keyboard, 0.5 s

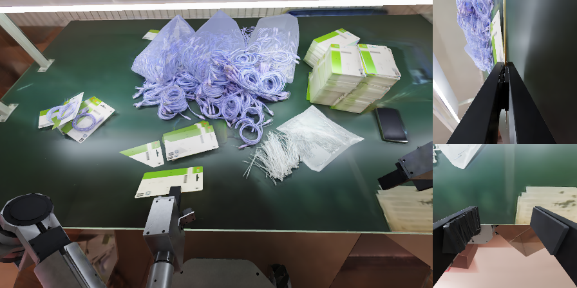R 436 416 136, -1 100 -2, 100 1 -2, 72. L -121 471 133, -8 46 88, 5 89 -46, 1. Camera 552, -2 86 52, 100 2 0

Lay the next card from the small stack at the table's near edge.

L> a7 f31 s15 k1 e1 x1
